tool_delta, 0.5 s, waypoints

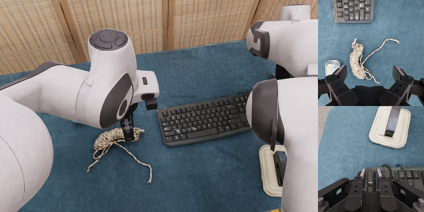R 435 794 486, 10 84 -53, -98 -1 -20, 20. L -88 672 349, 0 100 0, 20 0 -98, 85. Camera 879, 0 86 52, 100 0 0

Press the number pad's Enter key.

R556516450501476500565 L500500500500500500501
